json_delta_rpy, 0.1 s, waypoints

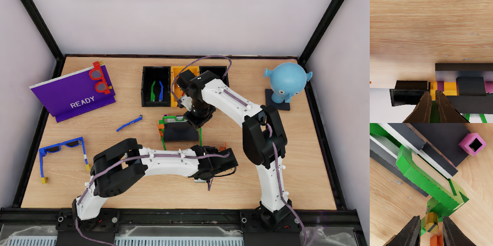R 327 -65 98, 0 0 -100, 71 -70 0, 21. L 241 -76 64, 69 0 -72, -2 100 -1, 5. Camera -164 -6 964, 50 -1 -87, 0 -100 1

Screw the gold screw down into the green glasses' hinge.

{"right": {"position": {"x": -0.1, "y": -0.3, "z": 0.0}, "rotation": {"roll": -0.5, "pitch": -0.3, "yaw": 45.9}}, "left": {"position": {"x": 0.8, "y": -0.9, "z": -0.8}, "rotation": {"roll": 0.2, "pitch": -0.3, "yaw": 0.4}, "grip": 0.00}}
